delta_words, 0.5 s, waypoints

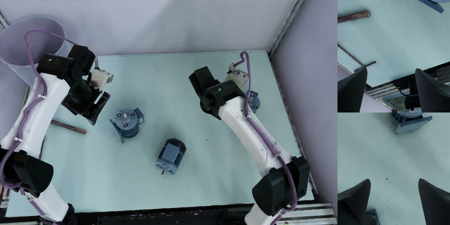R 201 727 400, 49 74 47, 77 -11 -63, 68. L -260 713 369, 3 99 12, 87 4 -49, 67. Camera 926, 2 88 47, 100 -2 0

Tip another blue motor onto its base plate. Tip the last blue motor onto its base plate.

R right 53 down 18 away 63 tipnear 5 ccw 6 tipleft 6 close 1 L right 76 down 25 away 48 tipaway 3 cw 12 tipright 2 open 1
